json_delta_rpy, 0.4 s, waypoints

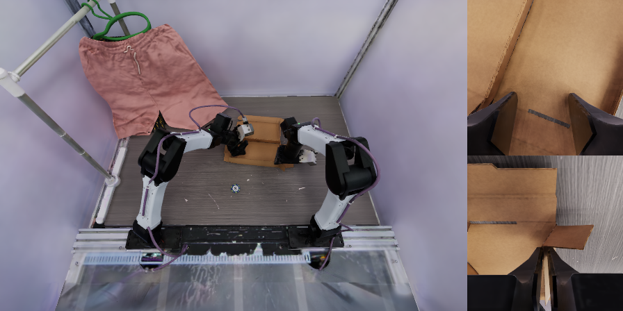R 316 -197 32, 2 1 -100, -99 13 -2, 4. L 405 -43 21, 20 -77 -61, -97 -25 0, 55. Camera -116 -7 855, 49 1 -87, -1 -100 -1

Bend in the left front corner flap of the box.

{"right": {"position": {"x": -9.2, "y": 2.0, "z": -3.4}, "rotation": {"roll": -0.5, "pitch": 1.5, "yaw": 0.5}}, "left": {"position": {"x": -17.3, "y": -5.0, "z": -10.7}, "rotation": {"roll": 1.4, "pitch": 1.0, "yaw": -2.4}}}
